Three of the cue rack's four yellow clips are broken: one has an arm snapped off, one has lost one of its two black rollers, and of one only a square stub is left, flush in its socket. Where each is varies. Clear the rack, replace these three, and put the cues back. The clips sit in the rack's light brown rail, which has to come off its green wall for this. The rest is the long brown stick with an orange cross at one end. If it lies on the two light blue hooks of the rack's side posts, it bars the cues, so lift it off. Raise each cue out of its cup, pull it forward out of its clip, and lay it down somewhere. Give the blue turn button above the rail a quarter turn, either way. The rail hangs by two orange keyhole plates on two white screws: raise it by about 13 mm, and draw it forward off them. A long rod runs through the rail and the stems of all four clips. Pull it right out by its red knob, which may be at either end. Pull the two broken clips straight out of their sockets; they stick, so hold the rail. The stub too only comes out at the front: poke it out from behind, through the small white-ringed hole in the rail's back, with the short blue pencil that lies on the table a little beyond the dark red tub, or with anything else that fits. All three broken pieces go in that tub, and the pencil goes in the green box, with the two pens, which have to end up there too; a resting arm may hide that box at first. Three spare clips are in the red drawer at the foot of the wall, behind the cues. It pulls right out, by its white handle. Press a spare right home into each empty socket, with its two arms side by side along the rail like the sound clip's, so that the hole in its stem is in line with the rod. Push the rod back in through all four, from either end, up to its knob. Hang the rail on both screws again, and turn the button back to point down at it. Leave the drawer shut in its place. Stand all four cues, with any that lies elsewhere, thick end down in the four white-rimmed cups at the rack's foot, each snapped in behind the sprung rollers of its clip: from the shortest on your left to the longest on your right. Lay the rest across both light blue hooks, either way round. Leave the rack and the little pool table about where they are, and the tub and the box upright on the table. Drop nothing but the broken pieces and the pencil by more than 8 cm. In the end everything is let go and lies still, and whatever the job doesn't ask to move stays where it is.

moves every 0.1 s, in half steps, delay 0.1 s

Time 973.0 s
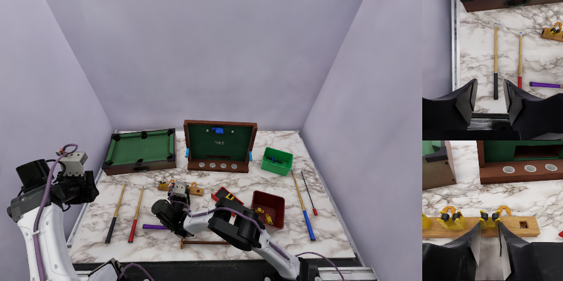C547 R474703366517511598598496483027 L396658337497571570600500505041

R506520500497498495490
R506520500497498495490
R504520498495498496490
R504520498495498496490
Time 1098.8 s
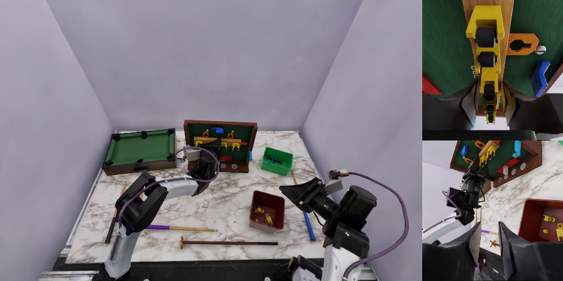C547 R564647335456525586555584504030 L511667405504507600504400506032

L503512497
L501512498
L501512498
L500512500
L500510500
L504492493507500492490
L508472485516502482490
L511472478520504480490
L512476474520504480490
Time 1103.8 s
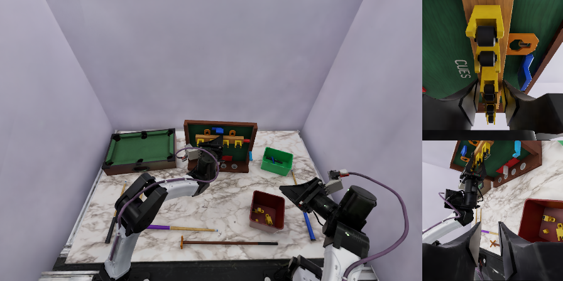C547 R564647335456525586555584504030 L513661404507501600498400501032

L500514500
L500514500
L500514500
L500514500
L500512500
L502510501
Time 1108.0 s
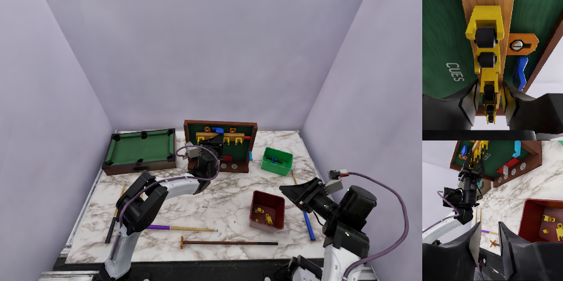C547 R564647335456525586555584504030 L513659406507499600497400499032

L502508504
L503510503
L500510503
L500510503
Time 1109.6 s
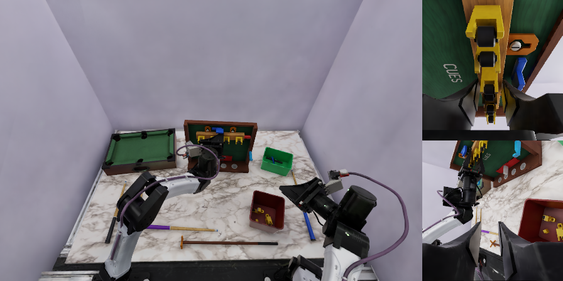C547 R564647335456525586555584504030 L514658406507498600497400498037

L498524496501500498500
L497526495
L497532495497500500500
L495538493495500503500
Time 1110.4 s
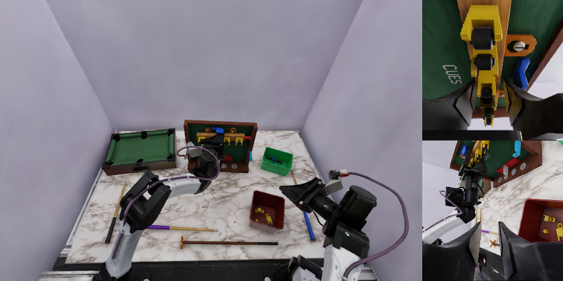C547 R564647335456525586555584504030 L514659407507495600494400496041

L497538492493500505500
L497538492493500505500
L497536492493500505500
L497536492493500505500
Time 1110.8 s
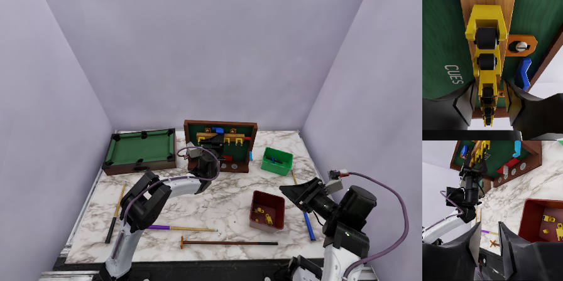C547 R564647335456525586555584504030 L514660407506496600495400496041

L498528493493500505500
L501516496
L503512497
L501510498
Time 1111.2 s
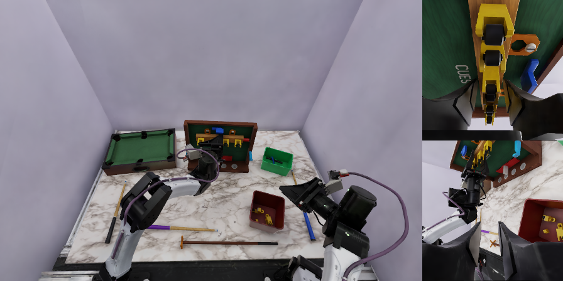C547 R564647335456525586555584504030 L513662406506497600495400497041

L500510500
L500510500
L500508500
L500508500
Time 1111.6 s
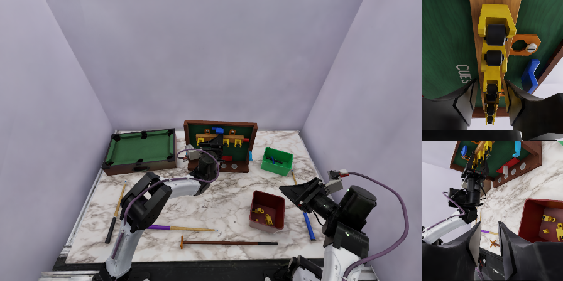C547 R564647335456525586555584504030 L513662406506497600495400498041

L500506500
L500504500
hold
hold
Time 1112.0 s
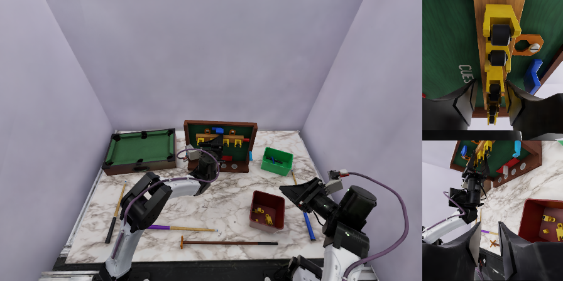C547 R564647335456525586555584504030 L513663406506498600496400498041

L500502500500500500519
R500500500501498498500 L500502500500500500519
L500500500500500500514
hold
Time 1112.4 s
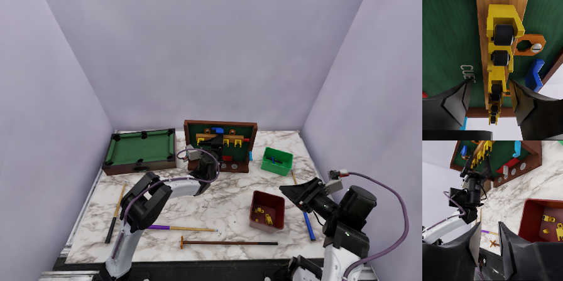C547 R564647335456525586555584504030 L513664406506499600497400499059

hold
L500496500
L493484475504496495500
L483474450507492492500
L486476431504496498500
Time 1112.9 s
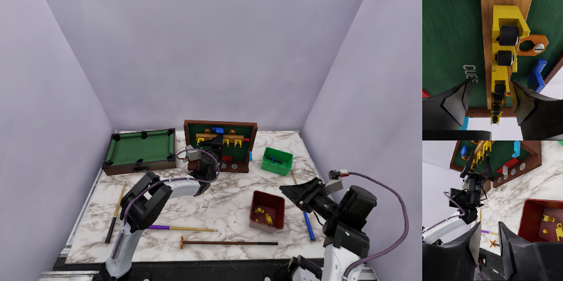C547 R564647335456525586555584503030 L512665406506499600497400500060

L493472420500502503500
R504482525506512505500 L505484427494512510500
R512466550509526511500 L509484436491520516500
R513466554509530511500 L509480457492518515500
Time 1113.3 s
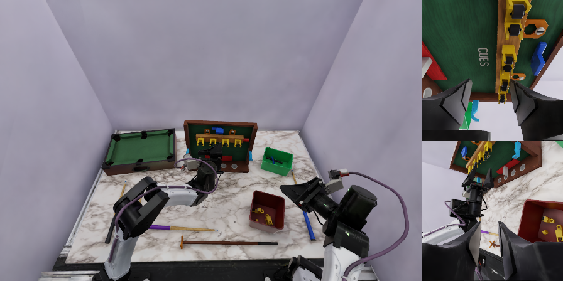C547 R564646336457524587555583504030 L511668395507504600501400504060

R510462567514536518500 L507490458489524522500
R511460579518542521500 L508502454485528527500
R497454588522544530500 L500514442479534533500
R493444593526546537500 L493514438477536533500
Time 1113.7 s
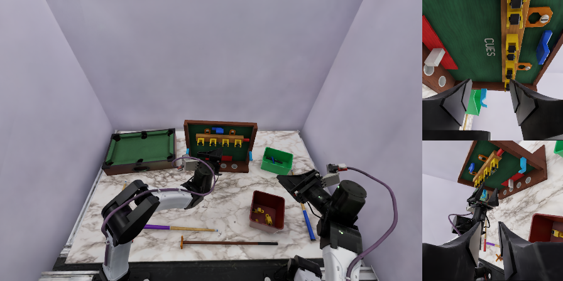C547 R562643344463517591551586504030 L511671389516513598511401511060

R506448575522542533500 L494504452483530525500
R503452575522542535500 L486506453483530525500
R492452573522540538500 L474514451482530527500
R494460556520534531500 L476514458486524522500
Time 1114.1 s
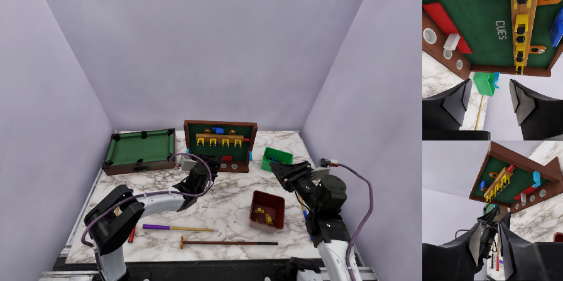C547 R557639354472507596540592505030 L510673381528526593525405519060

R482464556521534537500 L470506455486526522494
R487460560521540543500 L468502451486530522494
R495456549522536538500 L473504458488524519495
R477464544518532537500 L466502457488524519500
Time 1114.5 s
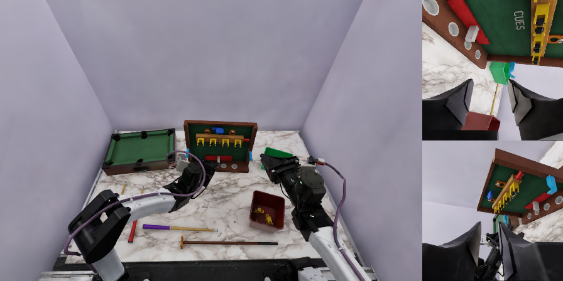C547 R549638363479501598529596505030 L505677375534538586537410525055

R478474540514534536500 L468504458488526519500
R475476537512534535500 L466510457488526519500
R458488535509528532500 L458502463490522518494
R461488538509530529500 L461496466492520515494
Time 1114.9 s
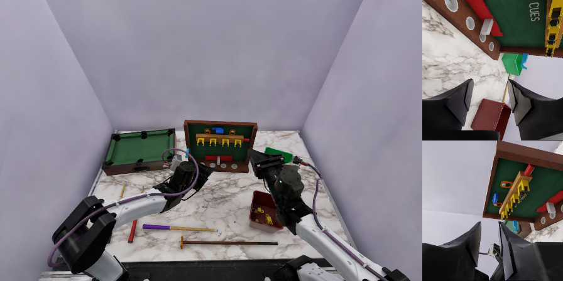C547 R540641370486499599519598504030 L499679369538547579547416527054

R457480540509528529500 L461494466492520515500
R466466529512524526500 L468492472495516512500
R470456535512528529500 L464492477496514510500
R467456540512532532500 L460492478496514510500
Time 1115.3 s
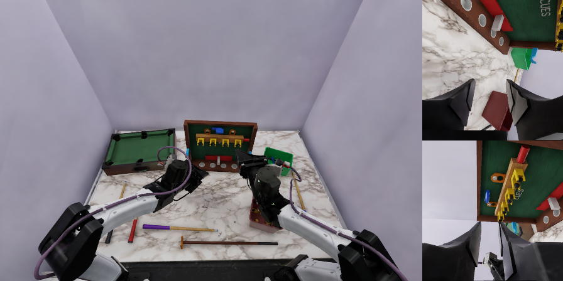C547 R531647375493501600515599500030 L493680366540553574553420528049

R452466548511534533500 L452494479497514513500
R468476536509528529500 L464488484499512510500
R475482537506528524500 L460492478498514511494
R479480542504526522500 L456500472492518515494
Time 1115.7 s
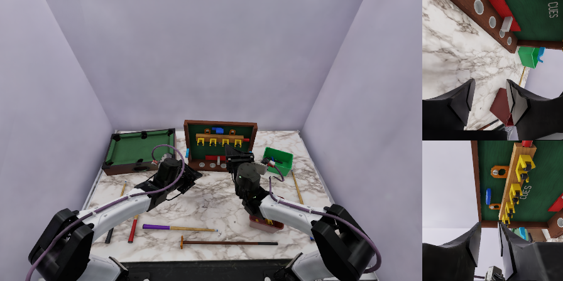C547 R521649381501501600508600499030 L486680364540558571558424529048

R465476549504524522500 L445506468491520516495
R460488542502512515500 L434510460486524519500
R469494532499504510500 L430514452483530522500
R483488522502502507500 L443516453484528521500
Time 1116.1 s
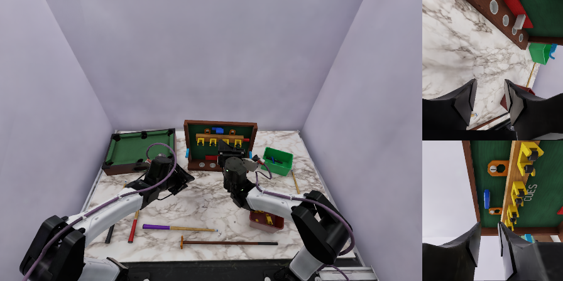C547 R515650389507501600504600498030 L477682361539565565565430530043

R488482519502500507500 L438512456484528521493
R488486519 L434506460484528521493
R490486518 L441496470490524518495
R495486517 L433488476490524518500
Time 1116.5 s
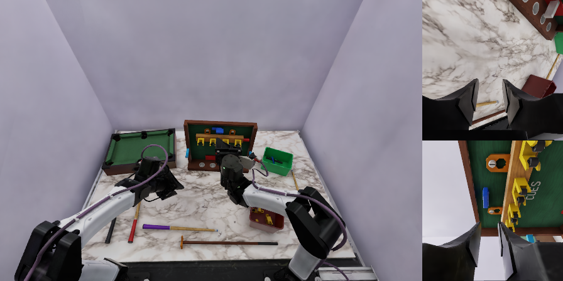C547 R512649391506501600503600499030 L466688355537577553575442532037

R501486517502502504500 L435486477490526518500
R504486514 L443482480491526516500
R504486511 L435492477487526518500
R505484507502504504500 L433504468482530521500
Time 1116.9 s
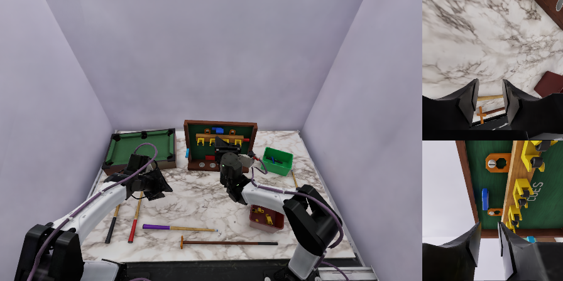C547 R512650393505501600503600498030 L455688352533583545581451531037

R503482505502504504500 L440508468481528518500
R505484504502504504500 L431512466476530521500
R505486504502504504500 L430512465475532523500
R504494501 L443506471479528518500
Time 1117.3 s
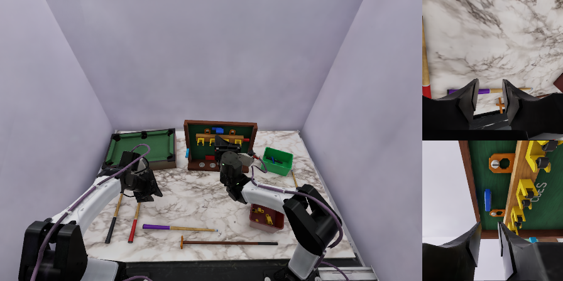C547 R511648394505501600503600499030 L444690348528590533589463528037

R504498501 L436508470476528521500
R504498501 L430512465472530526500
R504498501 L421514468467532532500
R504498501 L418518466464532535500
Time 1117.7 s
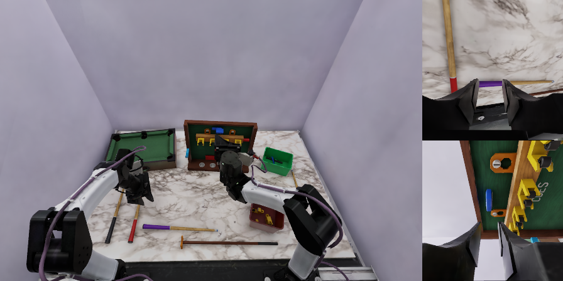C547 R511648394505501600502600499030 L435693345522596518594475522037

R503500500 L441510470472526526500
R503500500 L449508471471526527500
L453506475472524526500
L456506483473522524500
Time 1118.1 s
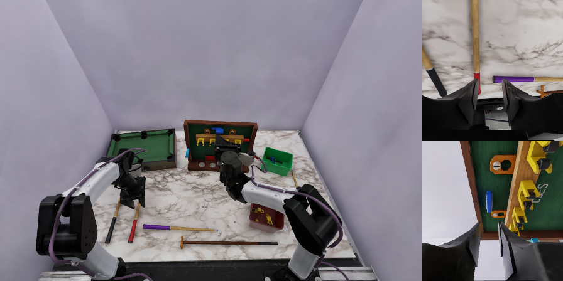C547 R512648394507501600502600499030 L426696341510599503599490513037

L465510488479518521500
L473510492484514518500
L480502498491510513500
L492502503495508506500
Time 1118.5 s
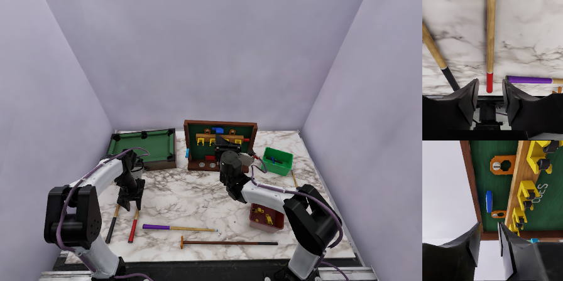C547 R512648394507501600502600499030 L422700340501600493600500507037

L499502507497506503500
L505504510500504500500
L505504512
L505506507498504499500
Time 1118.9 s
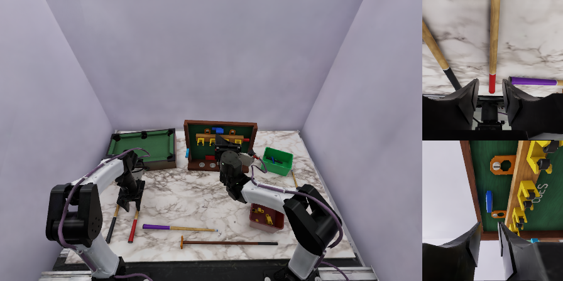C547 R512648394507501600502600499030 L421701340499600491600501507037

L506510500
L506508500
L505506497
L504506495496504499500
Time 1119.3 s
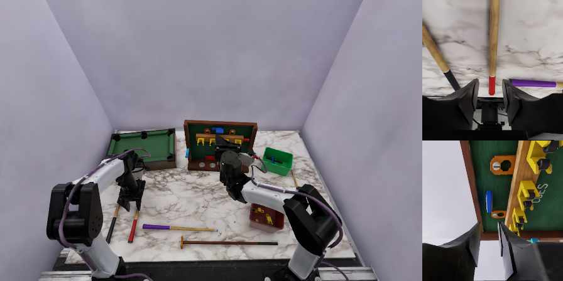C547 R512648394507501600502600499030 L421701340499600492600501506037

L505504494493504499500
L504504493493504499500
L505504494494504500500
L503502497
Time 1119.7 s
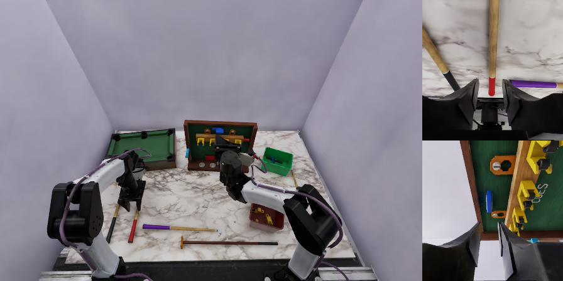C547 R512648394507501600502600499030 L421702340499600491600501506037

hold
hold
hold
hold
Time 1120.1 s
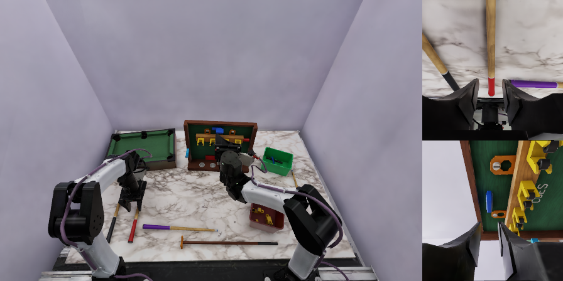C547 R512648394507501600502600499030 L422702340499600491600501505037

R497496516503496503500 L500510503501500498500
R493492529506494505500 L502522507506500500500
R493492529505492504500 L502522507
R491496532503494503506 L502528504
R488496526502494501506 L502528504
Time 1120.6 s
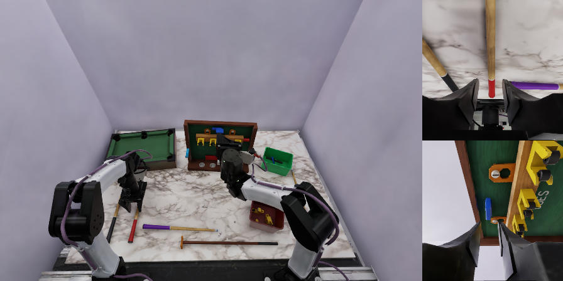C547 R513648398507500600501600500030 L422704340499600491600501504037

R489496528500496500505 L503530503
R490500523 L502526501
R494500519 L503522500500500500500
R493500517 L501518498
